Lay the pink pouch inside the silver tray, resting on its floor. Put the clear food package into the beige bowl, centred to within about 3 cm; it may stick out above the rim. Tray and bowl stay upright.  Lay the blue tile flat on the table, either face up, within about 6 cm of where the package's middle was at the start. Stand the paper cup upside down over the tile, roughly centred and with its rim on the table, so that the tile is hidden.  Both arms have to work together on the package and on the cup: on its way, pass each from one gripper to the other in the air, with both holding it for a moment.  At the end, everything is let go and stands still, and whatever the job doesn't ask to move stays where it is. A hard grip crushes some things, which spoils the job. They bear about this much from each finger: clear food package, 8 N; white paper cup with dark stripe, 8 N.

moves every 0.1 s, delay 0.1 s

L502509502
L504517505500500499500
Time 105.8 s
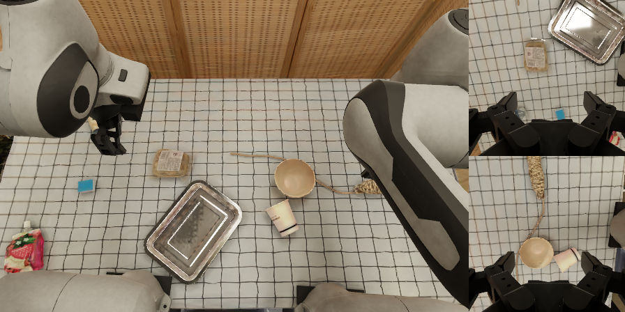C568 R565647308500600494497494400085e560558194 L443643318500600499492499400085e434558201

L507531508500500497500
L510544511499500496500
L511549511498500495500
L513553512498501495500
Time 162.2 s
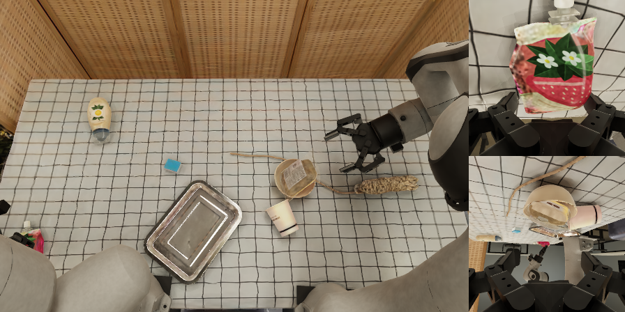C568 R561681322415545472533502405085e573564272 L360713254526585455595485526085e406560261

L506501503501500513500
L505498503503500508500
L505497503504500505500
L505496503504500502500
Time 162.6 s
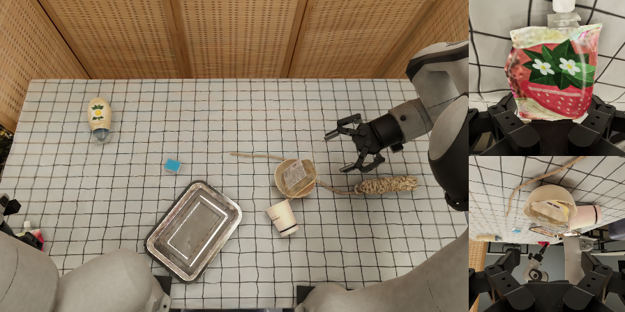C568 R561681322415545472533502405085e573564272 L361715254515586452597497525085e408560262

L505496502504500502500
L505496503504500501460
L505496503504500501460
L505496503504499501460
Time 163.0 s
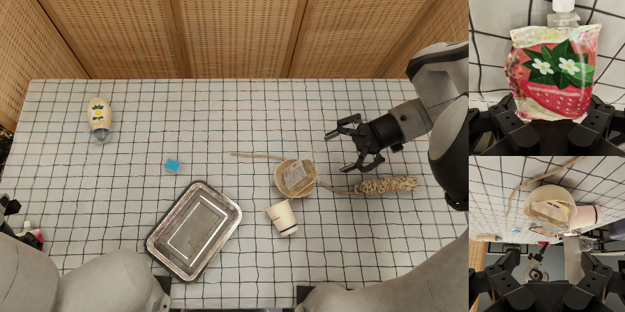C568 R561681322415545472533502405085e573564272 L360715254514587452597498525083e408560262

L505497501503499500460
L503498500501500500460
L500499500500500500460
L497499500500500500460
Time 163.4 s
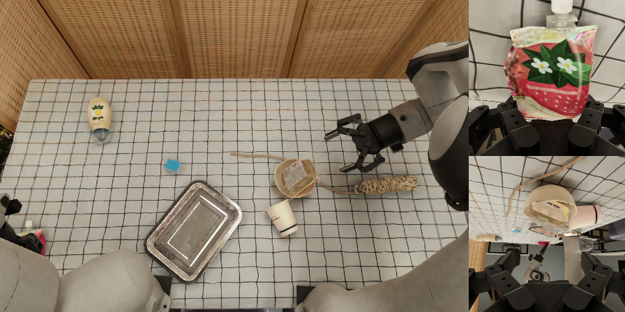C568 R561681322415545472533502405085e573564272 L362714255514588455597498526067e410558259

L497500500
L497500500
L497500500
L497500500
L497490500
L498479500
L504464505499502500490
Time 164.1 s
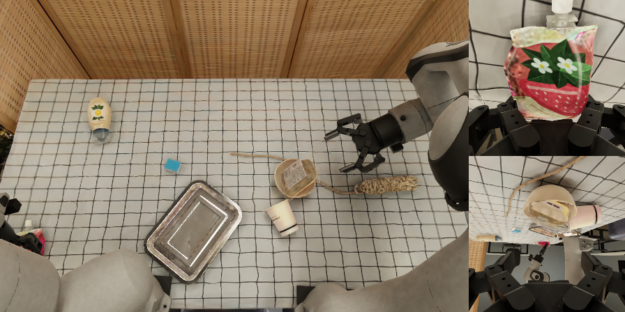C568 R561681322415545472533501405085e573564272 L362714255513588455597498525067e411558258

L512452511498504500490
L522453522499507500490
L532460530499509500490
L539471533499510500490
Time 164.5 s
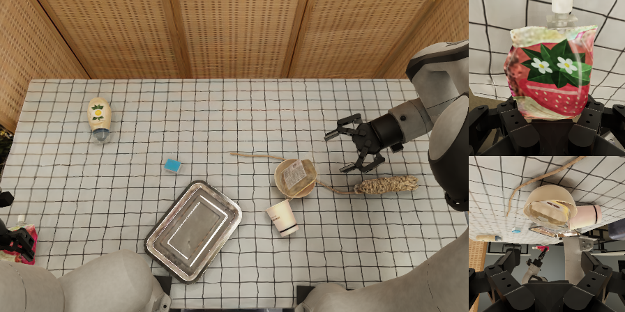C568 R561681322415545472533502405085e573564272 L362703258511588453598499522067e417554249

L543482533498510499490
L544490532497511499490
L543494532496511499490
L535497524496508499490
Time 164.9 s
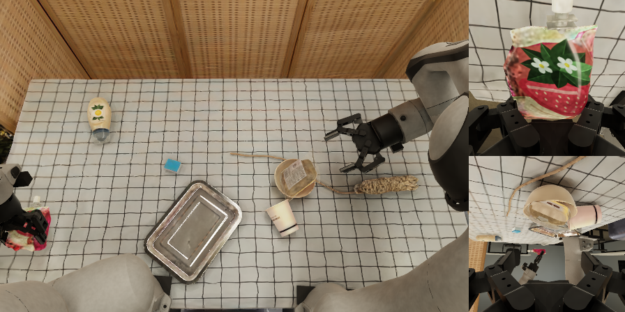C568 R561681322415545472533502405085e573564272 L372697269505588452599500511067e423551242

L537498524496507499490
L540498524497506498490
L545498527497507497490
L540498522497506497490
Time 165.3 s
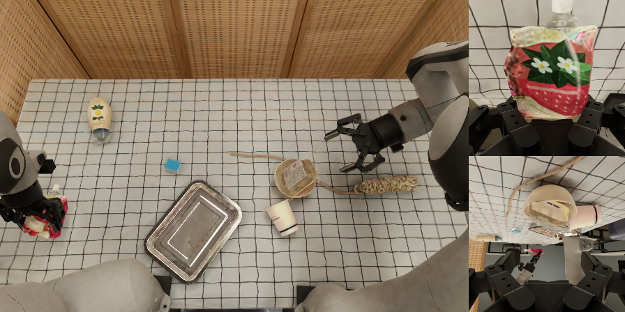C568 R561681322415545472533502405085e573564272 L380696277499587450600502502067e425551244

L543498520497506498490
L545498519497506498490
L550497520496507498490
L543498515496506497490
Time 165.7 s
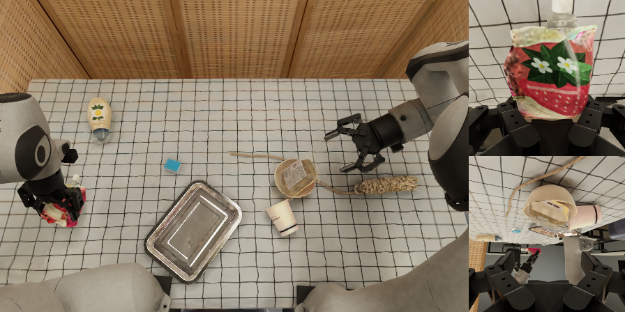C568 R561681322415545472533502405085e573564272 L389696284494586449600503493067e428551246

L546497512496506498490
L548497511496507498490
L553497510496507498490
L546498507497506498490
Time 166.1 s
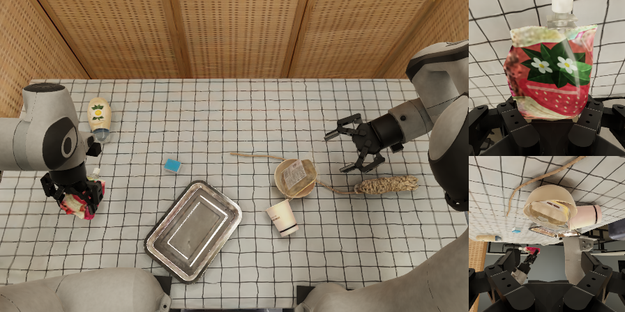C568 R561681322415545472533502405085e573564272 L400695289490585448599503485066e430551247

L548497504496506498490
L551497500496507498490
L556497498496507498490
L548497497496506498490
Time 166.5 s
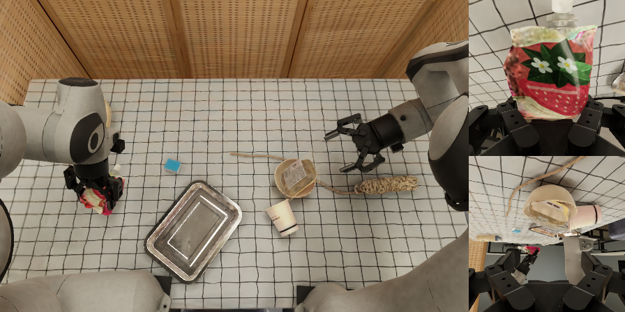C568 R561681322415545472533502405085e573564272 L412695292485584448597502477066e433551248

L549497493496506498490
L550497489496507498490
L554497487496507498490
L546496487496506498490
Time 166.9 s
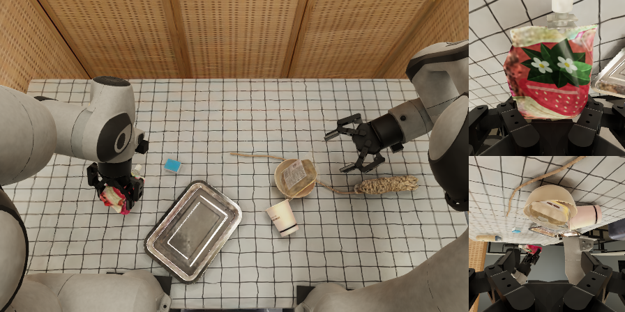C568 R561681322415545472532502405085e573564272 L424695293481583447595502469066e436551248

L547496482496506499490
L547495478496507499490
L551495474496508498490
L543495477497506498490
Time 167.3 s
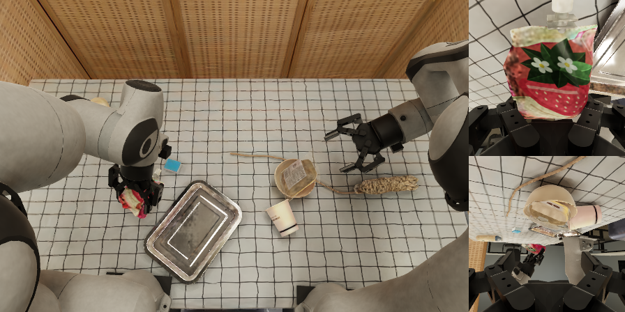C568 R561681322415545472532502405085e573564272 L436695291477582447592502461066e438551248

L542495473497507499490
L541495468496507499490
L544495463496508499490
L537496467496506499490
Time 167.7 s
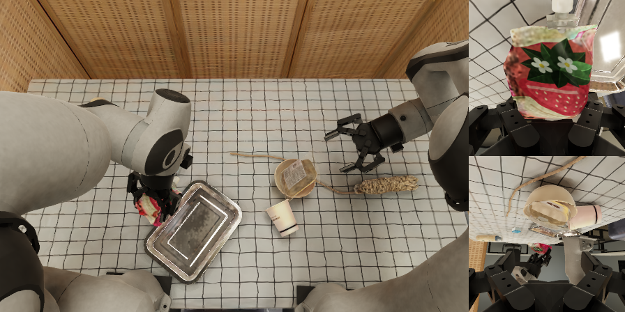C568 R561681322415545472532502405085e573564272 L445695287473581448589501455066e440551245

L535498468497506499490
L531500470497505499490
L529502470497504499490
L527502472497504499490
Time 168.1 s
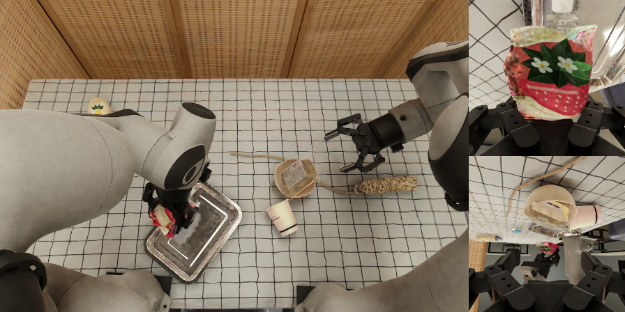C568 R561681322415545472532502405085e573564272 L455695279468580450585501447066e443551243

L524502475497503499490
L519502479497502499490
L516504482497501498490
L514507484497500498490
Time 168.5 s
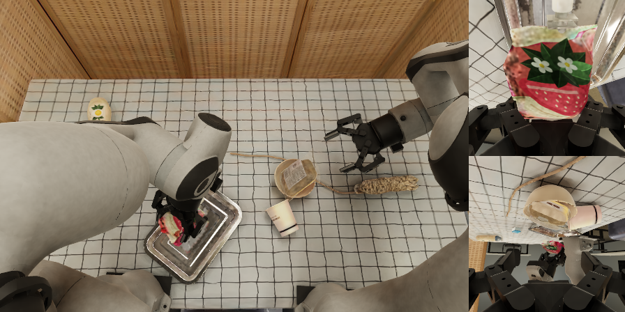C568 R561681322415545472532502405085e573564272 L460695275465580451583501444066e444551242

L514509485497500498490
L514511485497500498490
L515513485497500498490
L515514484497499499490
